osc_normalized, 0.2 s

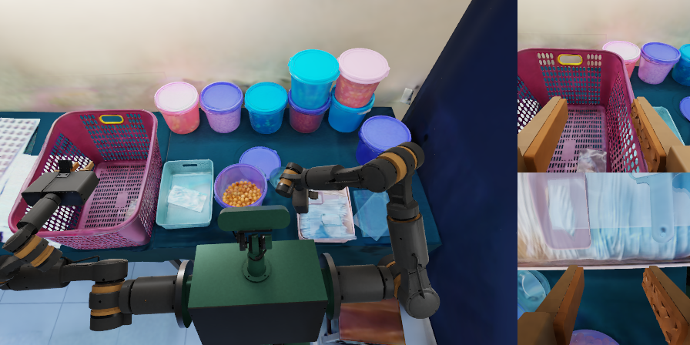R 342 -194 172, 9 -24 -97, -99 12 -12, 32. L 335 488 485, 93 -3 -37, -2 -100 1, 35. Camera -149 -7 1153, 54 -2 -84, -5 -100 -1

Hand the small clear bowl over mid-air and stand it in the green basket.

[0.333, 0.213, -0.227, 0.127, -0.170, -0.095, 0.12, 0.000, 0.000, 0.000, 0.000, 0.000, 0.000, 0.02]
